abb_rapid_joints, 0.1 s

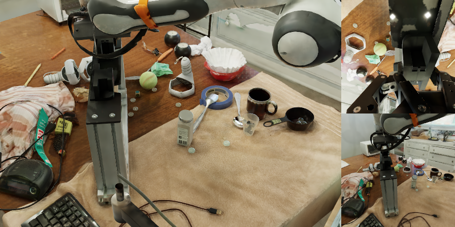R joints 18 38 -10 -65 -18 114 65, 792 80 295, 27 -32 -91, 75 66 -1, 44. Camera 33 787 879, 46 -62 -64, -80 -60 0
MoveAbsJ [18.4,38.2,-9.9,-64.7,-17.8,113.6,65.2], vmax, fine, tool0;
g_MoveTo 44.2;

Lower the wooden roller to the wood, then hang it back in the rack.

MoveAbsJ [18.7,37.2,-9.9,-66.4,-17.9,114.5,65.7], vmax, fine, tool0;
g_MoveTo 4.4;
